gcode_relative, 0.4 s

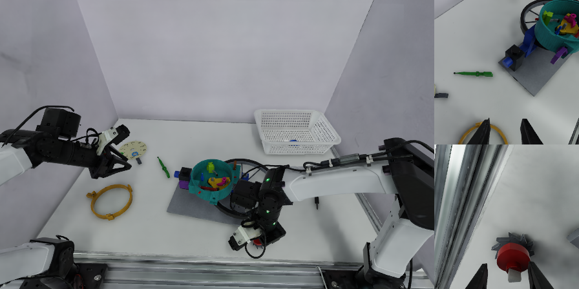R 116 -134 41, -2 -4 -100, 89 46 -4, 41. L 247 282 211, 44 -60 -67, -81 -58 -1, 25. Camera -174 11 666, 75 0 -66, 2 -100 2

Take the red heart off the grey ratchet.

T1 G91 G1 X-0.6 Y-1.2 Z-7.9 A-0.2 B0.0 C0.0 S47.4
T2 G91 G1 X0.0 Y0.0 Z0.0 A0.0 B-0.1 C-0.2 S24.1
